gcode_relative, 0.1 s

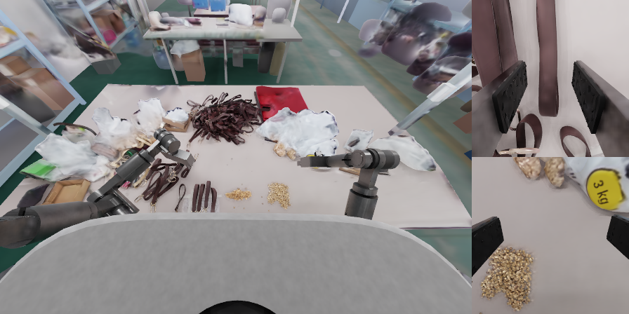R 481 -376 202, 50 1 -86, 1 -100 -1, 94. L 546 299 62, 12 -5 -99, -36 -93 1, 39. Base. Head 0 55. Camera 64 3 846, 58 -1 -82, 1 -100 1

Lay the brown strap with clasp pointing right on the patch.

T2 G91 G1 X0.4 Y0.5 Z-4.7 A0.0 B0.0 C0.0 S39.1
